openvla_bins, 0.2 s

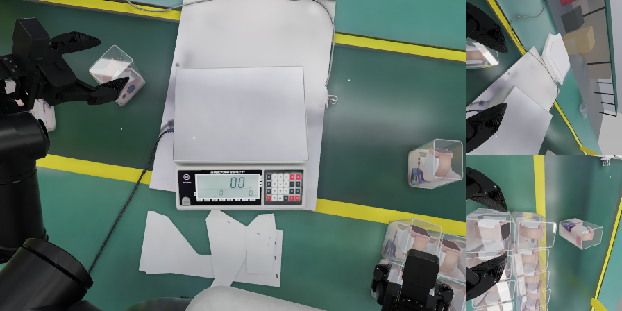R 361 237 851, 44 -19 88, 89 22 -40, 81. L -226 -188 830, 65 -37 67, 61 77 -17, 92. Camera 1008, 0 -21 -98

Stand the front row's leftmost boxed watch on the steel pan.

128 129 131 128 128 128 226 128 128 128 128 128 128 255
